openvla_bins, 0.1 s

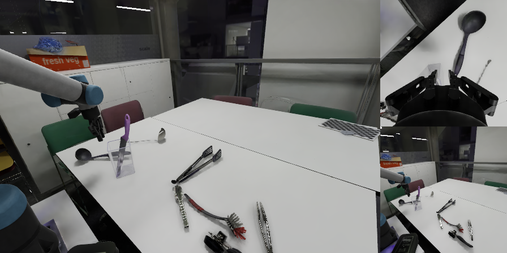R -450 49 907, 16 90 42, -20 -38 90, 32. Camera 587, -6 -91 -41

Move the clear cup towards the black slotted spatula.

143 130 118 127 122 128 95
